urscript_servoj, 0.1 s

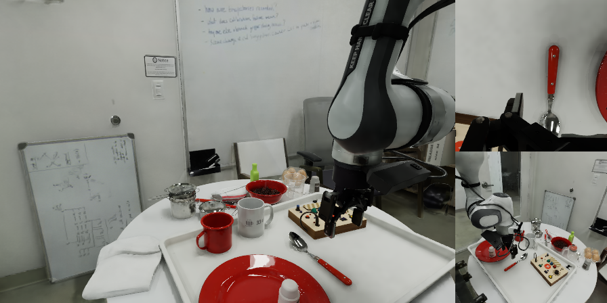R joints 13 28 -2 -148 23 179 -13, 425 39 125, 5 0 -100, 0 100 0, 89. Camera 128 485 429, 85 -46 -24, -48 -88 -2
servoj([0.2199, 0.4814, -0.0404, -2.5871, 0.4100, 3.1163, -0.2276])
rq_move(0)

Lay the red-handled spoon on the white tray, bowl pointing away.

servoj([0.2379, 0.4520, -0.0535, -2.6035, 0.4105, 3.0943, -0.2215])
rq_move(1)
